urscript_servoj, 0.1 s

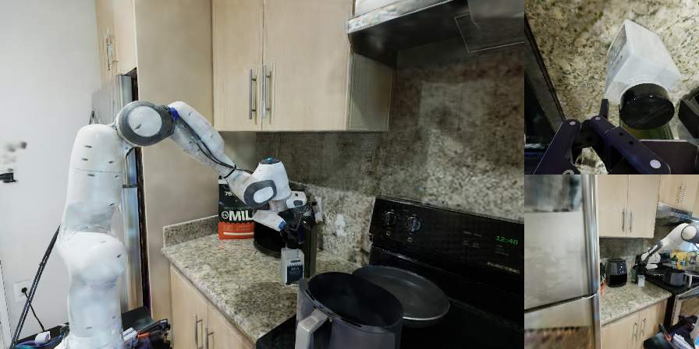R joints 11 9 -16 -125 9 155 -14, 636 -57 159, 34 0 -94, 0 100 0, 77. Camera -32 -728 569, 60 78 -15, 79 -61 1
servoj([0.1914, 0.1505, -0.2862, -2.1874, 0.1570, 2.7004, -0.2385])
rq_move(30)

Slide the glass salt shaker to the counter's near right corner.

servoj([0.1893, 0.1536, -0.2810, -2.1863, 0.1641, 2.7025, -0.2411])
rq_move(32)
